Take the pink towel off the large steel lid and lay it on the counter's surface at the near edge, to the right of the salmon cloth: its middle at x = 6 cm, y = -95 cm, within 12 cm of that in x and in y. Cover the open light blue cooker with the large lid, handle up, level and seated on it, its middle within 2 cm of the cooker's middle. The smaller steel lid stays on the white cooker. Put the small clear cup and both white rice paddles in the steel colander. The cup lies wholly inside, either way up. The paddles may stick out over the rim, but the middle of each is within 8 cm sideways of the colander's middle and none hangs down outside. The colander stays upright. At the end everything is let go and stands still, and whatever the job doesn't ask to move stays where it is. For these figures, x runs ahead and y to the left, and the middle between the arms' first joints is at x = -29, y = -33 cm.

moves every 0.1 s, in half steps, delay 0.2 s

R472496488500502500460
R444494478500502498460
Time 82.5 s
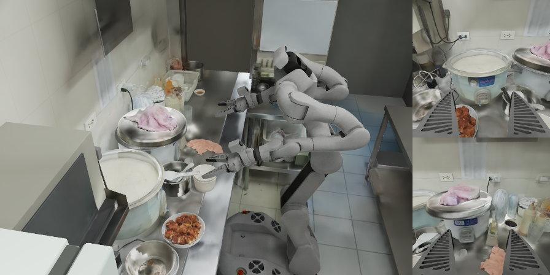C534 R513765709408537514515500599119e667716664 L495767577409539512514503599119e655710554

R429486472500502500460
R449486483502500502470
R449486485502500502478
R440490478
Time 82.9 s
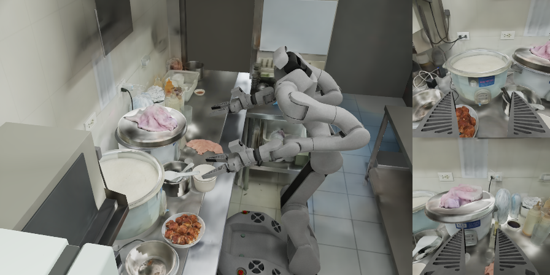C534 R503765704409538515517500599049e661727665 L495767577409539512514503599119e655710554

R427484472500502500500
R449486485
R448484487
R438488478502504500500
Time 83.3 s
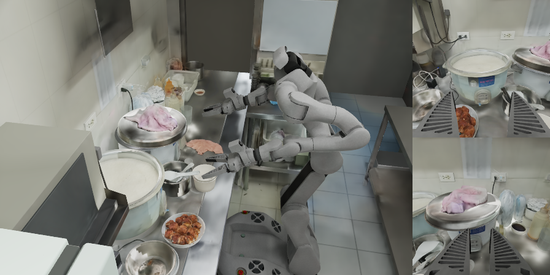C534 R492763699409539516517501598044e650739666 L495767577409539512514503599119e655710554

R428486474
R450486487
R450488487
R440492478500504500500
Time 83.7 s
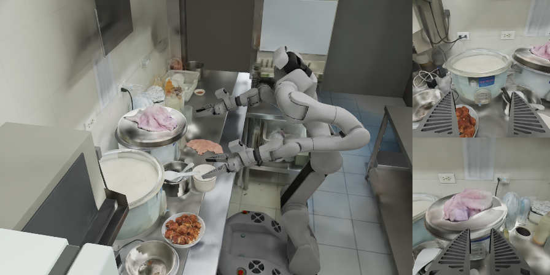C534 R481762695410539517519500598044e636749665 L495767577409539512514503599119e655710554

R428488474
R449488485
R452488487502502500500
R441492480502504498500
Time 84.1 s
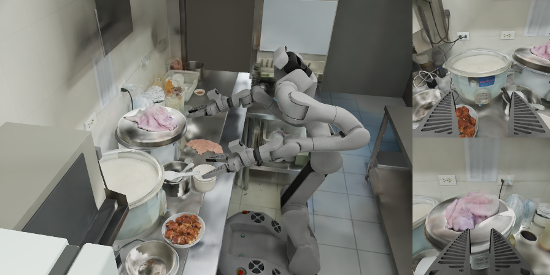C534 R470761690410540518520500598044e622754663 L495767577409539512514503599119e655710554

R428488474
R451488483
R451490483500502498500
R440496478501504496500
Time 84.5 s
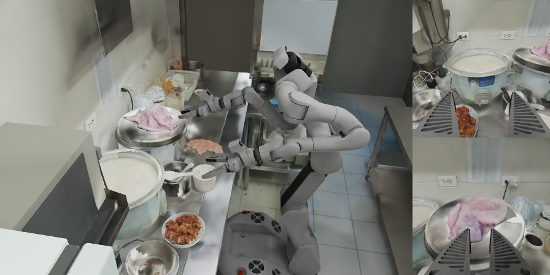C534 R460760686411540520521500598044e608756659 L495767577409539512514503599119e655710554

R429490472
R453490480
R451492483502502498500
R440496478501504496500e430488488
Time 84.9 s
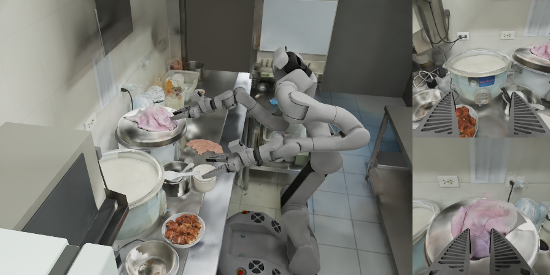C534 R450760682412542521523499597044e597755656 L495767577409539512514503599119e655710554

R429492470501504496500
R451492479
R451492479502500498500
R440496478501502496500
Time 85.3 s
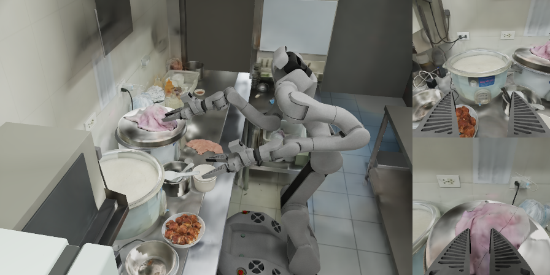C534 R438759677414545523525497597044e584752653 L495767577409539512514503599119e655710554

R432494475
R451492485502504500500e448486505
R460494489502504498500e453492513
R460494491
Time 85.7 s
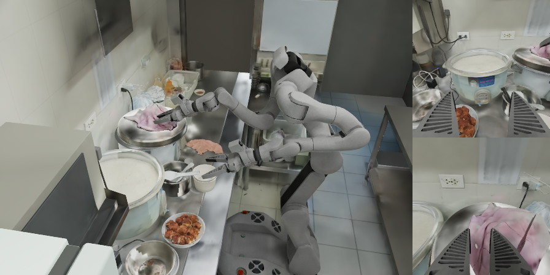C534 R428760672415547525526496597044e575748650 L495767577409539512514503599119e655710554

R462494487
R470494486500500498500
R476496489
R480496491e473500520
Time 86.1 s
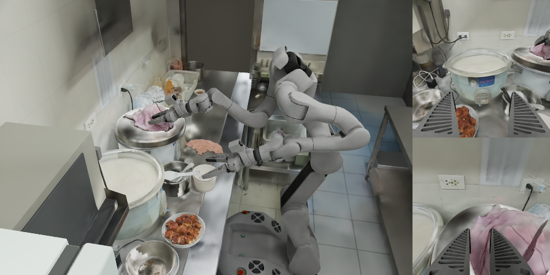C534 R421759670416548526527494596044e568747652 L495767577409539512514503599119e655710554

R485498494e478506527
R486496502
R487496496
R487498492502500500500
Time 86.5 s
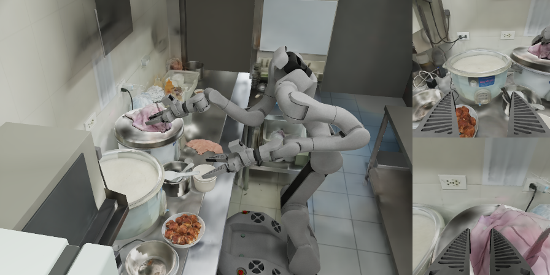C534 R418759669417548526527495596044e564746654 L495767577409539512514503599119e655710554

R489498492
R491498491e484498512
R493496495e488502514
R496498499
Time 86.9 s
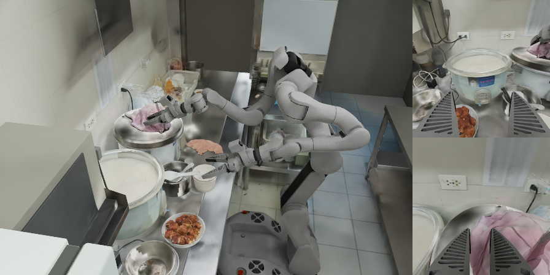C534 R417759668417549527528494596044e562745654 L495767577409539512514503599119e655710554

hold
hold
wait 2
R470500502500516500500
R443500508500532500500
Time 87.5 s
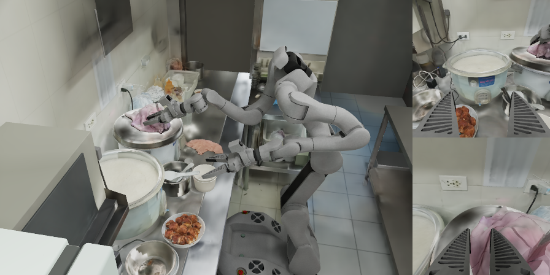C534 R416759668417548527527494596044e559743654 L495767577409539512514503599119e655710554

R429502510498532500500
R432506508498524500500
R447508510498518500500
R465518511500508500500
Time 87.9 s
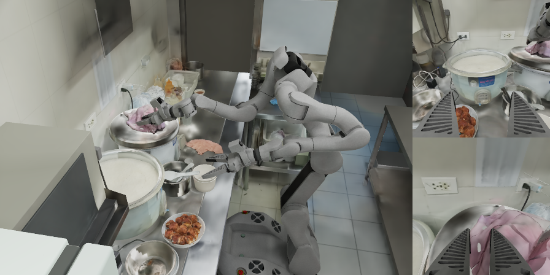C534 R404761671424548543546494588044e551734651 L495767577409539512514503599119e655710554

R475528512
R482534513
R488538512
R493542509497500494500
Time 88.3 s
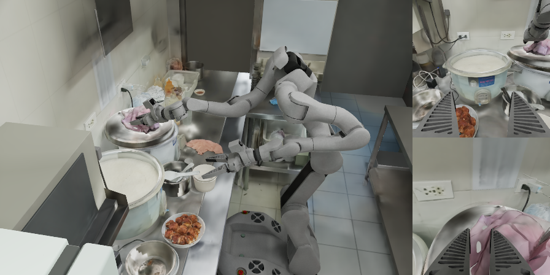C534 R398761673425546547550494586045e544729652 L495767577409539512514503599119e655710554

R495544507497500494500
R495548507497500494500
R495552507497500494500
R495556507497500494500
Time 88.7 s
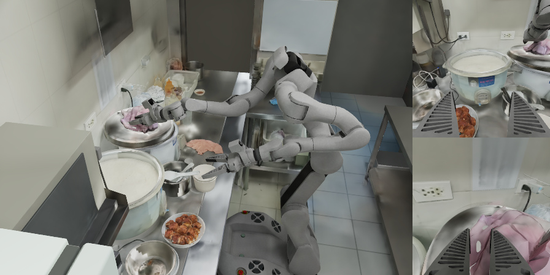C534 R397761673425546547551494586045e543728652 L495767577409539512514503599119e655710554

R500500500500500500500
R500500500500500500500
R498504500
R498496500
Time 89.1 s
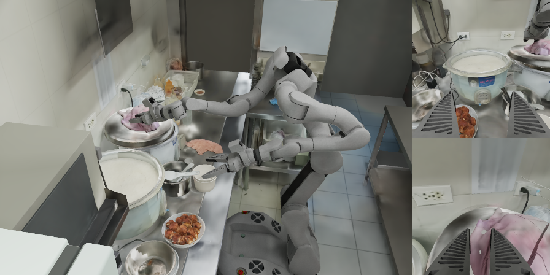C534 R397760673425545548551495586045e544728652 L495767577409539512514503599119e655710554

hold
hold
hold
hold
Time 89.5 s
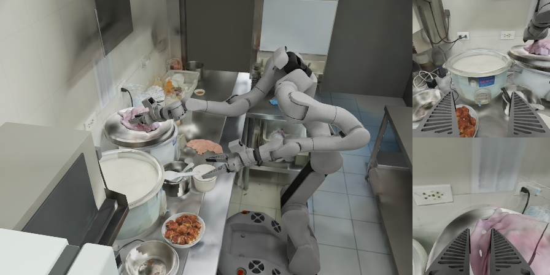C534 R397759673425545548551495586045e543728652 L495767577409539512514503599119e655710554

hold
hold
R499482492497496494500
R498464484494490489500
R477464495494486487500
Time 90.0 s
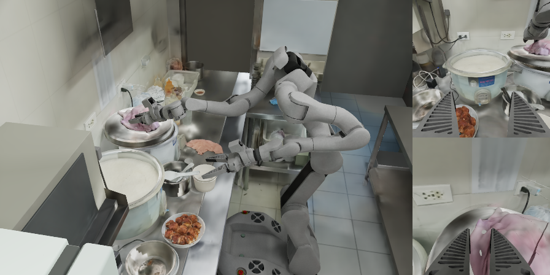C534 R397759673425547547550494586045e542726653 L495767577409539512514503599119e655710554

R461480512494484487500
R468488515497490490500
R474494518497494494500
R476504514497494494500
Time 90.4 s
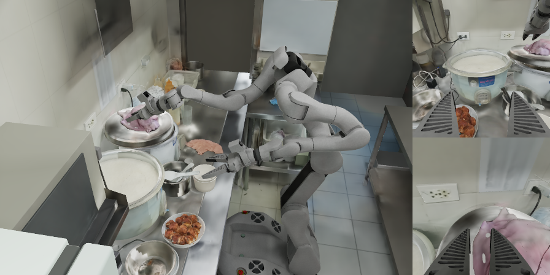C534 R393756673426555538542494590045e537721655 L495767577409539512514503599119e655710554

R478504517497494494500
R482502515499494496500
R486500512
R487502510500498498500
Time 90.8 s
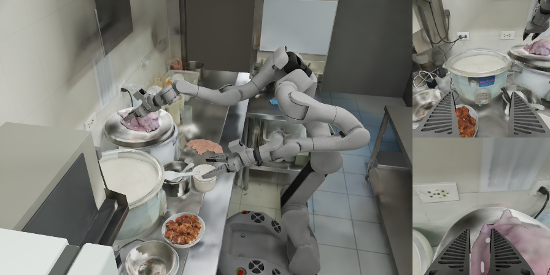C534 R389757675427560533538494593045e532716658 L495767577409539512514503599119e655710554

R489502508498498498500
R489500510498498498500
R489502510e487492520
R489500508500498498500e487490520
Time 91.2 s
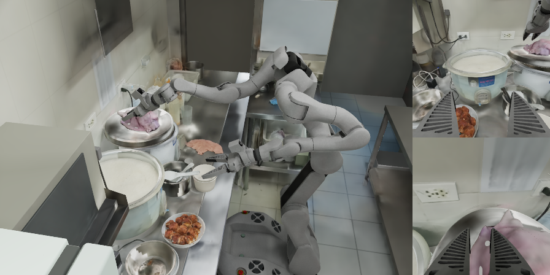C534 R387758676427561532536494593045e530714660 L495767577409539512514503599119e655710554

R492496515
R495494509
R496496503
R498496500
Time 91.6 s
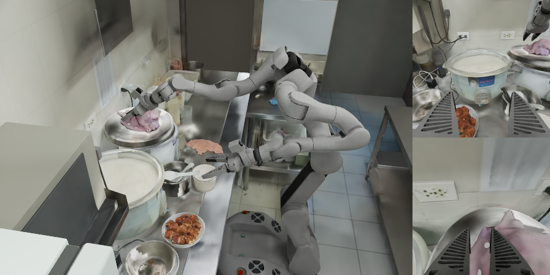C534 R386759677428562531535495593045e528713663 L495767577409539512514503599119e655710554

hold
hold
hold
hold
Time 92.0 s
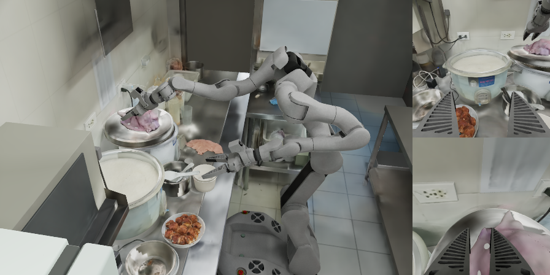C534 R386758677428562531535494593045e528713663 L495767577409539512514503599119e655710554

R492520503
R485534506
R486534512
R490514514
R493512511
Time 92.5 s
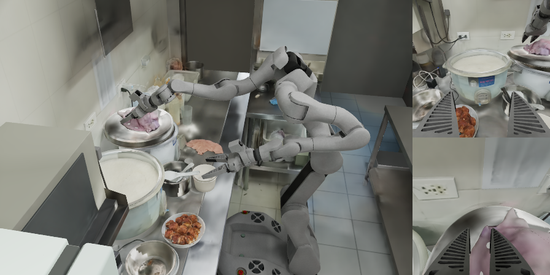C534 R384763677428563530535495594045e527712663 L495767577409539512514503599119e655710554

R491512509
R493514509
R493510509
R495508507
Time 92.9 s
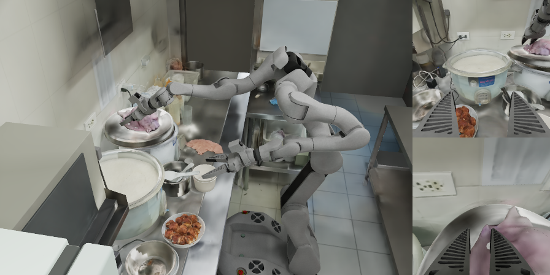C534 R383767678428563530535495594045e527711664 L495767577409539512514503599119e655710554

R497502507e495502511
R497502507e496504513
R498504516
R498506512
